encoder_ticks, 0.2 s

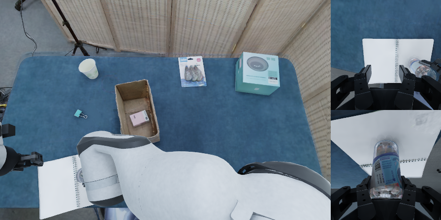R joints 6 30 49 -130 117 169 -27, 300 234 94, -1 73 -68, -100 -2 0, 49. L joints 24 -30 -4 -160 -3 130 -36, 326 369 228, 0 0 -100, 23 -97 0, 50. Camera 267 -33 863, 35 -2 -94, -1 -100 2
2113,2389,2609,569,3383,3969,1745,49,2318,1705,2002,223,2014,3532,1639,50

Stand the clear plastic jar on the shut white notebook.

2113,2389,2610,570,3384,3969,1745,16,2318,1705,2002,223,2014,3532,1639,52
